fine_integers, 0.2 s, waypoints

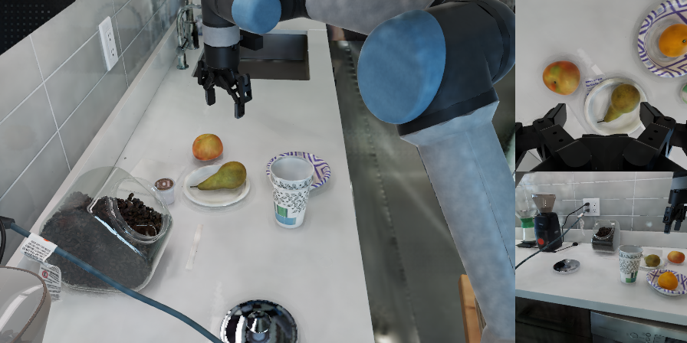R 665 -402 174, 0 1 -100, -88 47 1, 85. Camera 357 480 666, 21 -79 -58, -97 -26 0
66539,-40160,17404,-16126,26942,120,8480

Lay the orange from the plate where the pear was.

71747,-43787,11558,-16315,26829,120,8468
